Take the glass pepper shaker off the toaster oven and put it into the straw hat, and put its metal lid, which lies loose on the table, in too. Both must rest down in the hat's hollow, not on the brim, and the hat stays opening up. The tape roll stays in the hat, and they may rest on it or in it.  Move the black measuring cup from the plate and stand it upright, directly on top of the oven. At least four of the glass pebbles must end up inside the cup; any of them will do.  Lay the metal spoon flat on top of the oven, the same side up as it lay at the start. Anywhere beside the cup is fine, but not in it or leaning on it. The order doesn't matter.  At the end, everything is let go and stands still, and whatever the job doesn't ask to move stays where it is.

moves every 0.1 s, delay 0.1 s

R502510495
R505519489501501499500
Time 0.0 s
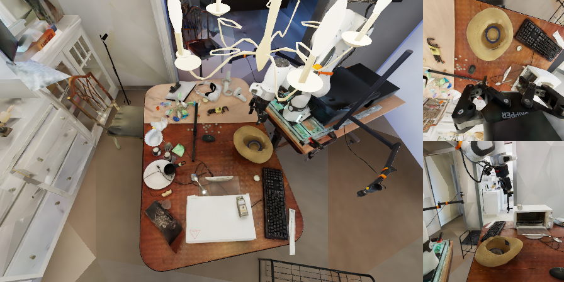C557 R561701414482598489534496406088e669605486

R507531482501502498500
R508539477501503498500
R508543475501503498500
R508545475501503498495
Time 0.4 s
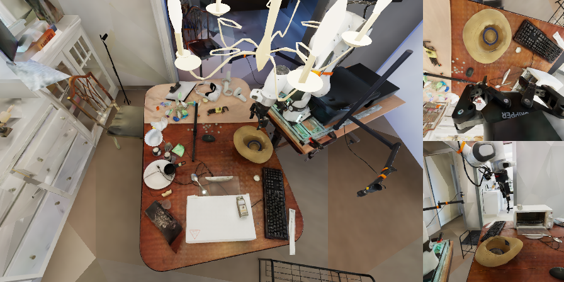C557 R564709409484598490533496406088e665604483

R507544475502503498495
R507543475502504498500
R504532481501503499500
R503531481501503499500
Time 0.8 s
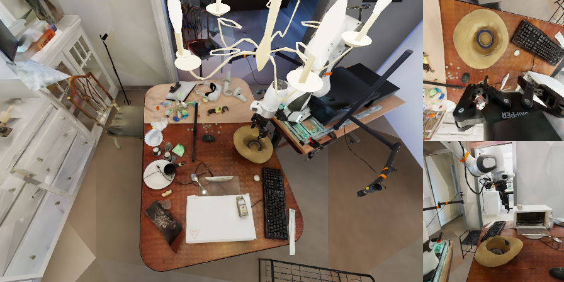C557 R568722402487599492530496405083e657605477

R503532480501503499500
R504536476501503499500
R502529479
R502531477501502499495
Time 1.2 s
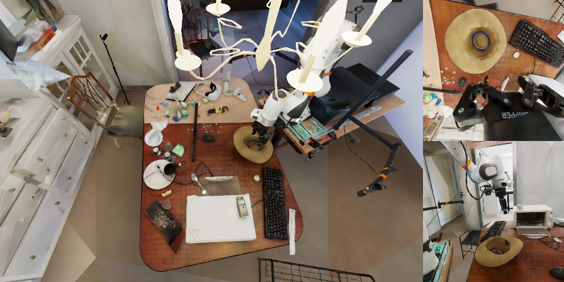C557 R570732398488599493528497404083e650606473

R502533476501503498495
R503537473501503498500
R502530477501503499500
R502532476501503499500
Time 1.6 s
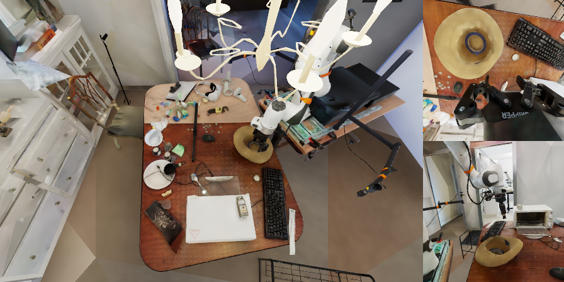C557 R572742392490599495526498403078e642609467

R502534475501503498500
R503538473501503498500
R501531477
R501533477500503499500
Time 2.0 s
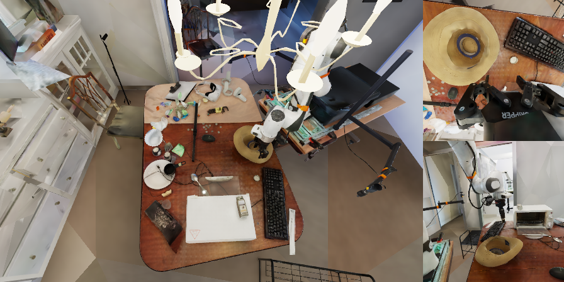C557 R575752386493600497524498403078e634613462

R501535476500503499500
R502539474501503499500
R500531479
R500533477501503499493
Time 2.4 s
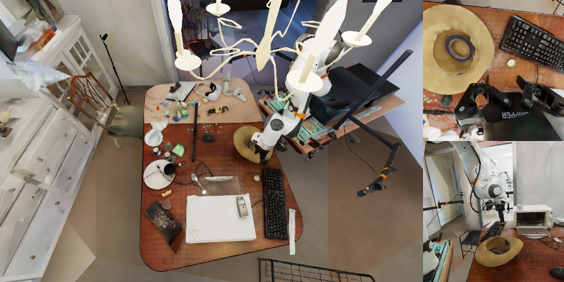C557 R578761380495600497522498402078e628618455

R500535477501503499493
R501539474501503499495
R500532479
R500533479501503499500
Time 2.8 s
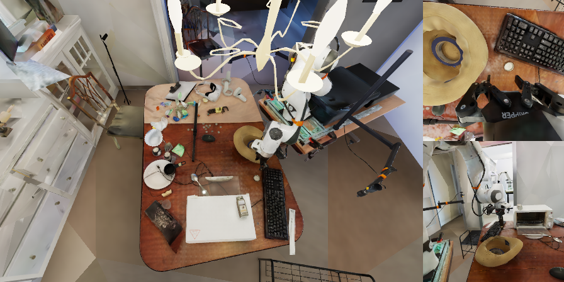C557 R580771374497600498520499402071e623625448

R498531480
R498528481
R498526482501502500500
R498522485
